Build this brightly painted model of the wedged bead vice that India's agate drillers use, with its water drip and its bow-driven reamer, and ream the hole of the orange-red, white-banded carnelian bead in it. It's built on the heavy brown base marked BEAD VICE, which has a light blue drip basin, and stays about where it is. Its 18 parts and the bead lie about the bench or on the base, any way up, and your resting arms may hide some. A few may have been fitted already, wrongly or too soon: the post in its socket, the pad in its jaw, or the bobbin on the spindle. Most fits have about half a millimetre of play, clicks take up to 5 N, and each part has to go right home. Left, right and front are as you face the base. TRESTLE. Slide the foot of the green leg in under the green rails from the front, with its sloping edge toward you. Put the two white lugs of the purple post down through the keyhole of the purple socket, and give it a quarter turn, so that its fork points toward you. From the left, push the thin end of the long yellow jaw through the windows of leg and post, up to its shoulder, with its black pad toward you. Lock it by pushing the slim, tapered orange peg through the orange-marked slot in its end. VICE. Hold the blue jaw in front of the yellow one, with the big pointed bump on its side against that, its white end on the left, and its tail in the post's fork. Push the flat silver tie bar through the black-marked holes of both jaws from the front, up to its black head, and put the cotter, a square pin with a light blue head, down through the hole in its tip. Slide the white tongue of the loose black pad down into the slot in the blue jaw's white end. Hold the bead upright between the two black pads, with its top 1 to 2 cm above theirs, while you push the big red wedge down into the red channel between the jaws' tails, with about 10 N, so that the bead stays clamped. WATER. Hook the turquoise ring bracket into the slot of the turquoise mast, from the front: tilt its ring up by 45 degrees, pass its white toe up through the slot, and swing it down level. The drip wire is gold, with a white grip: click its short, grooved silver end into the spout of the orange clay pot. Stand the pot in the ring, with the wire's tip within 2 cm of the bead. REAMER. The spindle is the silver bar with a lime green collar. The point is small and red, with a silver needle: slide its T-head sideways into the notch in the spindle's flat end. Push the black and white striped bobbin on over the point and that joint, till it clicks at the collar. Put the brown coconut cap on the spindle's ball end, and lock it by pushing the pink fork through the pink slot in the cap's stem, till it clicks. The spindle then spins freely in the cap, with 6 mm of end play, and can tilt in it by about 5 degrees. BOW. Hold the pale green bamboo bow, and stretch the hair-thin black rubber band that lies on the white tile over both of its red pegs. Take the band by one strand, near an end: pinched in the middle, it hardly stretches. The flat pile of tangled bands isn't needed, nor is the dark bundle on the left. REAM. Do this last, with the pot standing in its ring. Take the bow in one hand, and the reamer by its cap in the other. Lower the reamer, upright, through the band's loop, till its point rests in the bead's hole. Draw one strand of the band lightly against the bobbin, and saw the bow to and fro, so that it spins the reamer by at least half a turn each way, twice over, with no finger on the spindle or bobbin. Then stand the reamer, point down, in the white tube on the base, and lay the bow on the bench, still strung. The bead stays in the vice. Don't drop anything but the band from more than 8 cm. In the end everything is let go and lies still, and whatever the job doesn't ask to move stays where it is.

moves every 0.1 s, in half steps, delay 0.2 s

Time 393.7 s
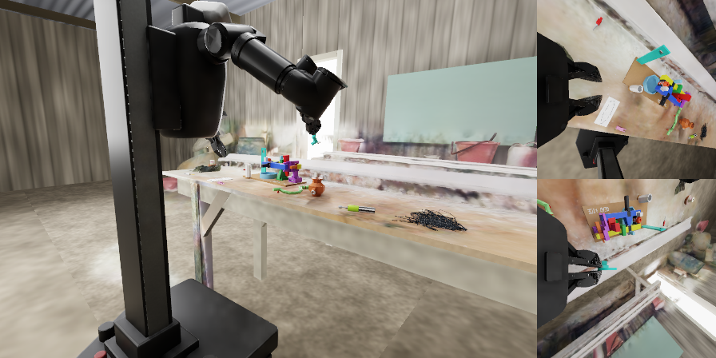C510 R550506567521561577585450517005e532480440 L437536621547585477464495407032e340454589

R356518635497480517495e499506647
R345506629494476509495e496486651
R344500613492474500495e489468649
R349496595490474490495e484454641
